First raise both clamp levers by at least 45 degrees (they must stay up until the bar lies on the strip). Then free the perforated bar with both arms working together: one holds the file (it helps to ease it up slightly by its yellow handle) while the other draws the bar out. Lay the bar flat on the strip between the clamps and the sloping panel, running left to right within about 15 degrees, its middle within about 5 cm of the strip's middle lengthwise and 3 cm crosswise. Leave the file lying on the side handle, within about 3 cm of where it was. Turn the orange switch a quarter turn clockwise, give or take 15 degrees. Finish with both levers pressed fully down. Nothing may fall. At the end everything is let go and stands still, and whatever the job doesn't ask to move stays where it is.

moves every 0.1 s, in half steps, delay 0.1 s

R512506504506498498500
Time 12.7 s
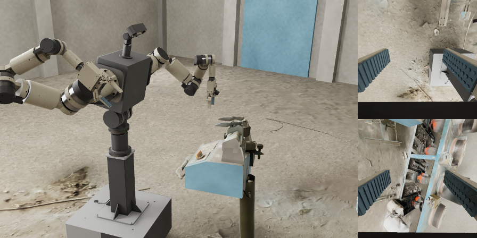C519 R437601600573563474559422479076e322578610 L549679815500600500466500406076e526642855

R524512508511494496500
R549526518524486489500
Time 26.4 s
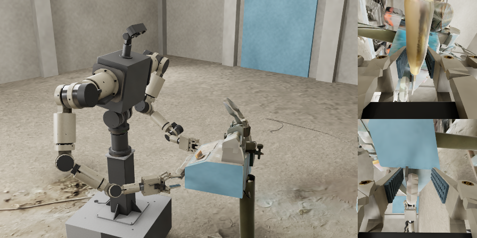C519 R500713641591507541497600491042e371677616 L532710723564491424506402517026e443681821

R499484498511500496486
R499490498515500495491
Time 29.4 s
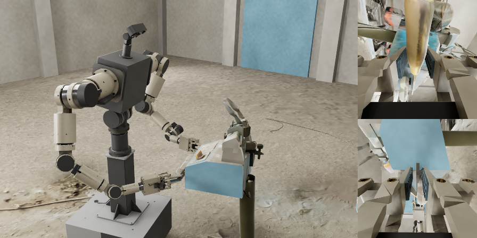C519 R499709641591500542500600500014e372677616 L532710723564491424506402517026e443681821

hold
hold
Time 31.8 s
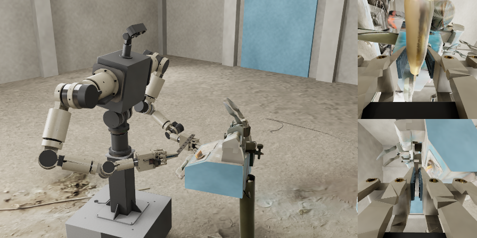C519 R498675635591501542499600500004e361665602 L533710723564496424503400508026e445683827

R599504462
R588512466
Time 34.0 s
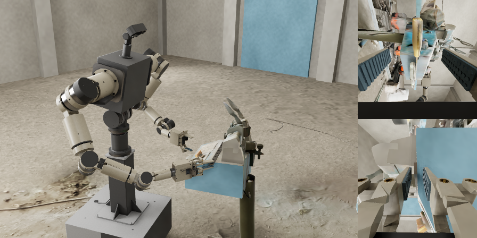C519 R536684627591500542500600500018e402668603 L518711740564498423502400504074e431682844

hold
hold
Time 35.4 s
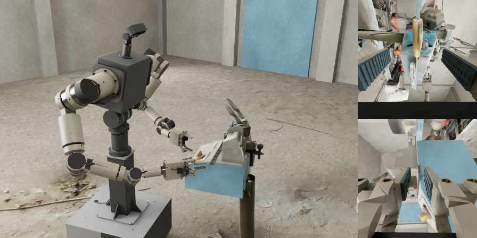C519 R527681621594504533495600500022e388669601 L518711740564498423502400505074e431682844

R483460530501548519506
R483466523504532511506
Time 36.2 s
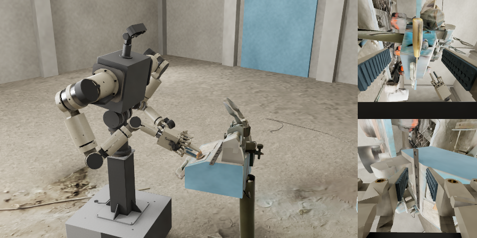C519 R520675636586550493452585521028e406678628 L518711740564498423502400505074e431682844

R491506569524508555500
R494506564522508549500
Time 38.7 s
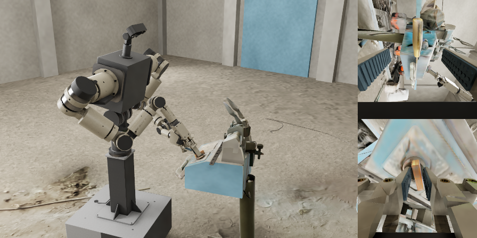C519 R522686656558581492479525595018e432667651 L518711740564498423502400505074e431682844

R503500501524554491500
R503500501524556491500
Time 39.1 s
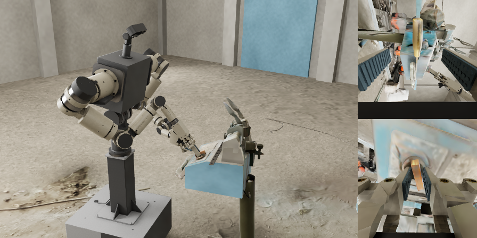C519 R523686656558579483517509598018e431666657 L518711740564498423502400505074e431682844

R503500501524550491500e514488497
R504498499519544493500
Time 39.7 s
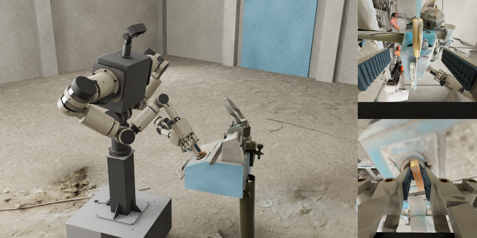C519 R523686657555580474555489582018e434663661 L518711740564498423502400505074e431682844

R501498497500500500505
hold
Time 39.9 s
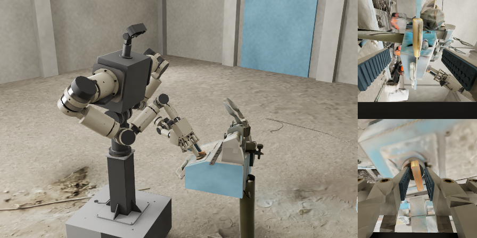C519 R523686657555580474556488582023e434663658 L518711740564498423502400505074e431682844

hold
hold
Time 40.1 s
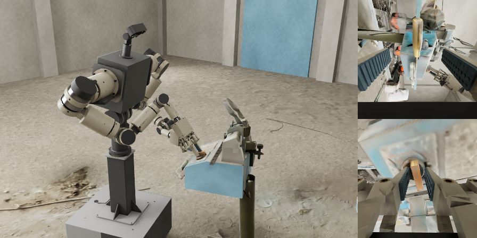C519 R523685657555580474556488582023e435663658 L518711740564498423502400505074e431682844

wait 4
R494486502500500500505
R489472504500500500505
R489452510495500493511
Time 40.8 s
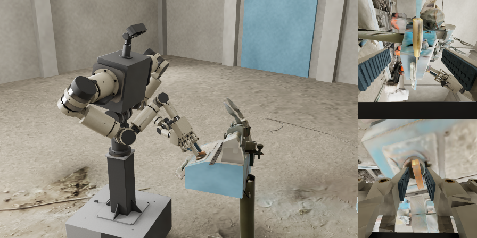C519 R522684657554580474556488582026e435663659 L518711740564498423502400505074e431682844

R488438515494498489509e516486486
R506416528481492473513e510492479
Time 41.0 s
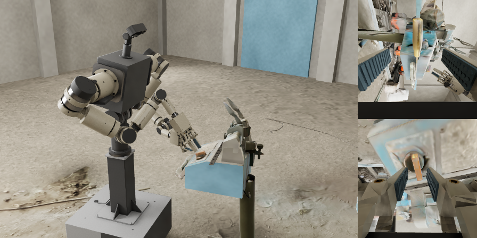C519 R521678658557578473555488582032e436662659 L518711740564498423502400505074e431682844

R527394533468490454509
R529388545464488449514
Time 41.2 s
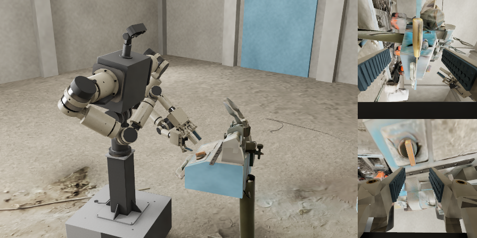C519 R522667661567567468551489585039e437661657 L518711740564498423502400505074e431682844

R530382547464488447510
R529382545463488445514
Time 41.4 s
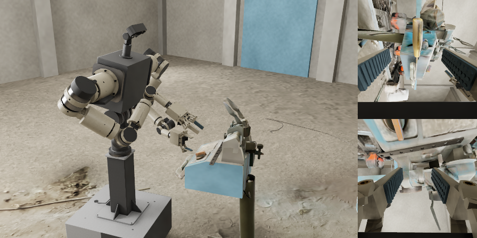C519 R526654666580547464545491589047e436661656 L518711740564498423502400505074e431682844

R529384545463488445509
R543392535469490456511
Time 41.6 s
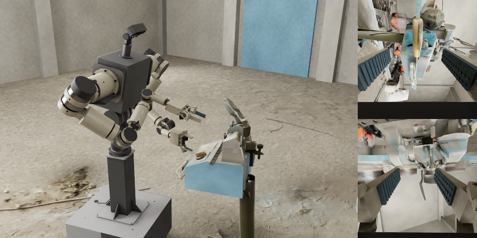C519 R529641671590524463540494592055e437661654 L518711740564498423502400505074e431682844

R555396527475492467506
R564410513487496483500e530464512
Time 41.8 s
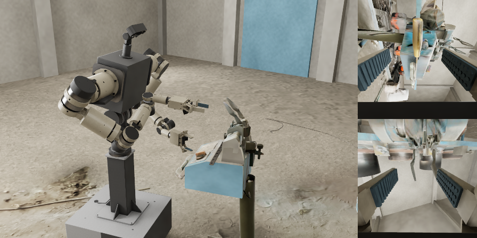C519 R536627675594502465535499594062e441657652 L518711740564498423502400505074e431682844

R573426501e530458530
R552452498
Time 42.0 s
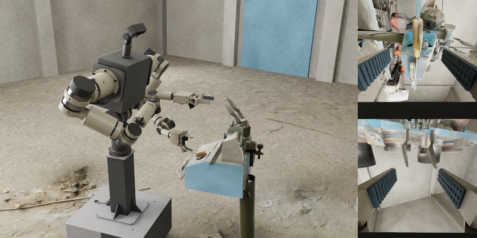C519 R542621675594501465535500594062e443654653 L518711740564498423502400505074e431682844

R531470497
R515486499
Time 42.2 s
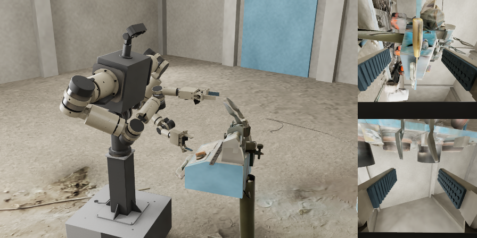C519 R547616675594501465535500594062e446650655 L518711740564498423502400505074e431682844

R503494501
hold
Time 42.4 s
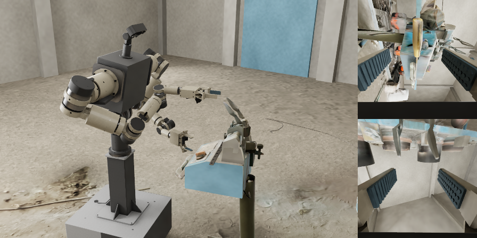C519 R548615675594501465535500594062e446649655 L518711740564498423502400505074e431682844

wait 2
R513502495
R526502490
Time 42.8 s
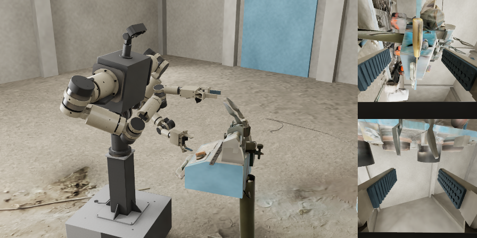C519 R549615675594501466534500594062e447649655 L518711740564498423502400505074e431682844

R547502483
R564502477
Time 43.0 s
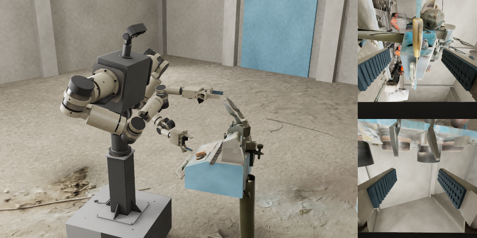C519 R554616673594501466534500594062e448647655 L518711740564498423502400505074e431682844

R533514486e496506506
R497528499
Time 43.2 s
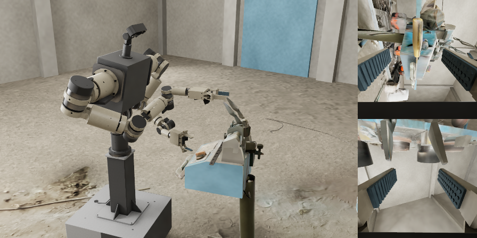C519 R558616671594500465535500594062e448647655 L518711740564498423502400505074e431682844

R479544508
R470552511
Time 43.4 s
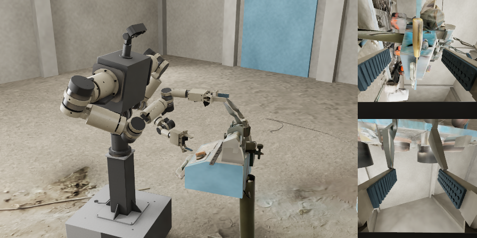C519 R557619672594500465535500594063e446649655 L518711740564498423502400505074e431682844

R472562510
R476566511
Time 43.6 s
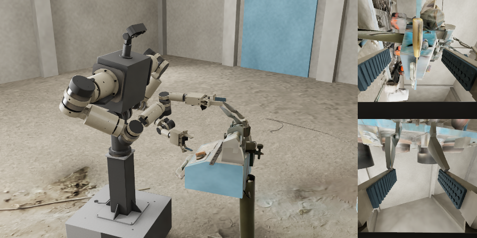C519 R554625673594500465535500594063e444653655 L518711740564498423502400505074e431682844

R483564506502500499500
R489562504506500498500
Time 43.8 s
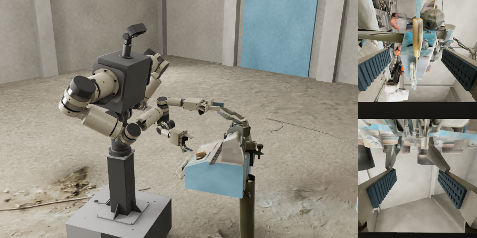C519 R551634674594500465535499594063e440658655 L518711740564498423502400505074e431682844

R494558500509500497500e473528501
R497554499511500496500
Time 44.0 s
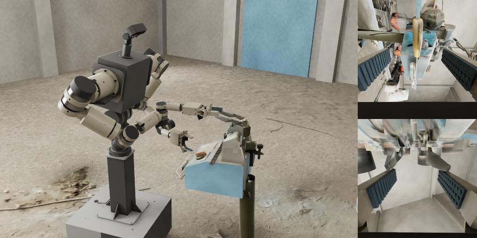C519 R551638674594500465535496594063e438660655 L518711740564498423502400505074e431682844

R499542498508500499500
R500526500
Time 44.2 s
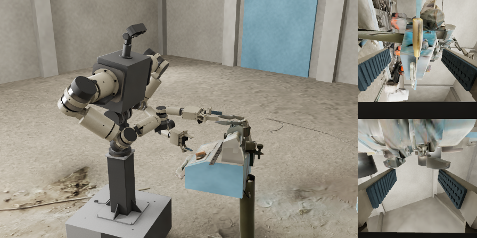C519 R551643674594500465534492594063e436662655 L518711740564498423502400505074e431682844

R500518500
R500518500
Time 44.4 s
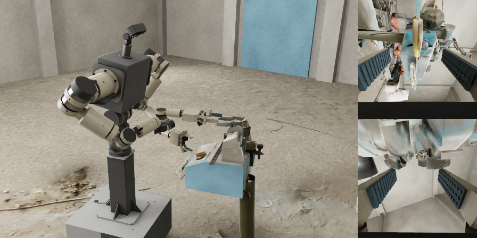C519 R551646674594500466534491594063e435662655 L518711740564498423502400505074e431682844

R500512500
R500506500
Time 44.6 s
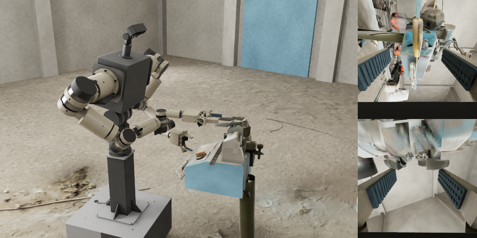C519 R551646674594499466534491594063e435663655 L518711740564498423502400505074e431682844

R500506500
R500508500
R500508500
R500508500
R500508500
R500508500
R500508500
R500508500
R500508500
R500508500
R500508500
R492494503
R484480504
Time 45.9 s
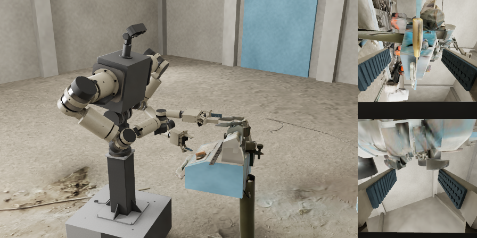C519 R550646674594500466534492594063e435663655 L518711740564498423502400505074e431682844

R459476511
R437480519
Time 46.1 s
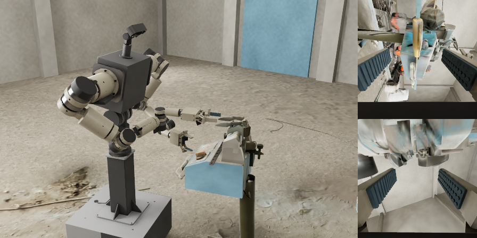C519 R547644675594500465535492593063e434663655 L518711740564498423502400505074e431682844

R418488526502500499511
R405492531502500499511
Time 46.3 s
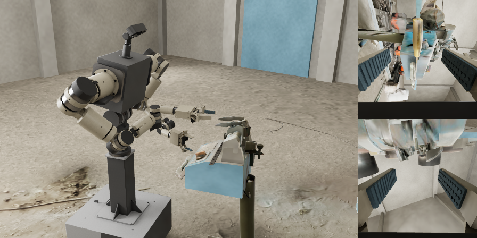C519 R537641677594500465535491593066e430667657 L518711740564498423502400505074e431682844

R428498524500498500510
R456500514e489508498
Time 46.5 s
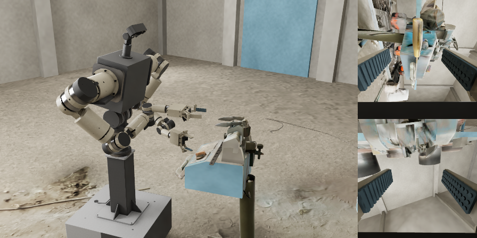C519 R530641680594500465535491593073e427669658 L518711740564498423502400505074e431682844

R481500505e501500496
R497498503
